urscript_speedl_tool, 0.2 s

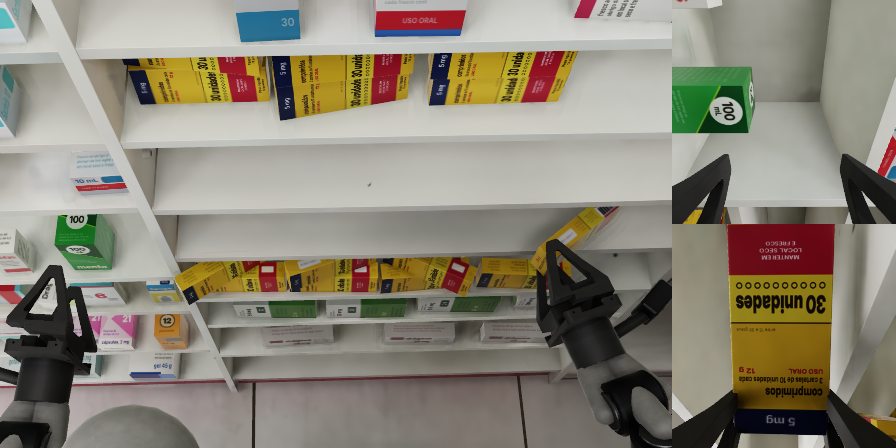R 250 912 354, -33 1 94, 1 100 -1, 47. L -309 899 314, 6 -1 100, -1 -100 -1, 70. Camera 810, 0 92 40, 100 0 0

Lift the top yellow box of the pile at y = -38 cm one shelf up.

speedl(in_tool([0.022, 0.023, 0.030, -0.01, -0.01, 0.01]), a=5) # right
rq_move(135) # right
speedl(in_tool([0.000, 0.000, 0.000, 0.00, 0.00, 0.00]), a=5) # left
rq_move(59) # left
